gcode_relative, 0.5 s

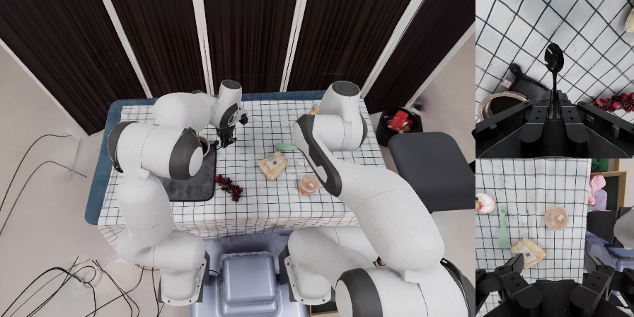R 327 -248 301, -1 1 -100, -100 -2 1, 85. L 492 87 112, -15 14 -98, -79 -62 4, 8. Camera -141 20 1128, 48 0 -88, -1 -100 -1

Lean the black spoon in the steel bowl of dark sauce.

T2 G91 G1 X-0.7 Y51.4 Z1.3 A3.7 B2.8 C0.2 S0.0
